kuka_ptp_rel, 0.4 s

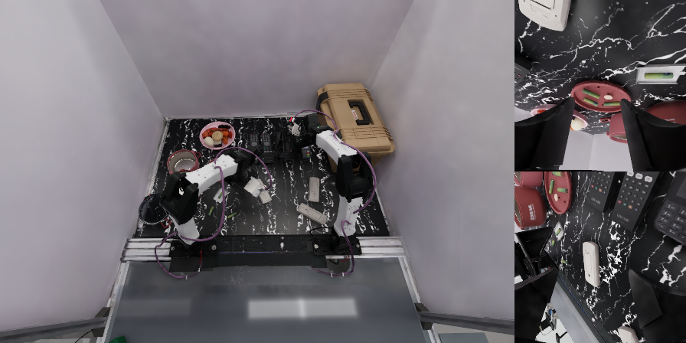R joints 14 113 89 -39 -45 13, 390 -82 125, 14 75 -64, 28 -65 -70, 92. L joints -40 100 76 -59 -6 92, 296 125 88, 16 0 -99, -75 65 -12, 61. Camera -179 32 952, 50 0 -86, -1 -100 0

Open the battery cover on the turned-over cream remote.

R: PTP_REL {A1 3.83, A2 -0.40, A3 1.63, A4 -3.93, A5 4.10, A6 -8.67}
R: GRIP(92.2)
L: PTP_REL {A1 8.61, A2 -2.37, A3 -6.81, A4 8.77, A5 2.17, A6 -0.92}
L: GRIP(60.6)
